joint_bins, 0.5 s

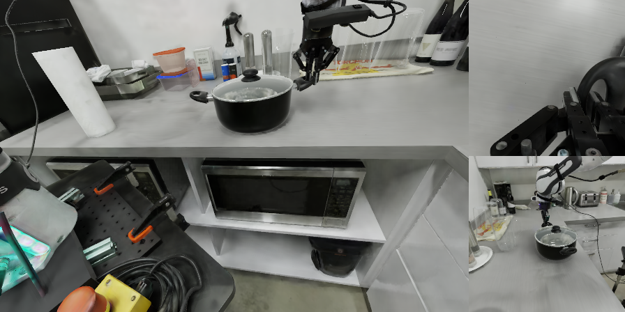R joints -10 46 -7 -76 6 122 -59, 714 -189 100, -1 1 -100, -66 75 1, 13. Camera 113 -427 284, 56 59 -58, 65 -75 -13

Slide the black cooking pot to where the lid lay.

128 126 128 126 128 129 128 0
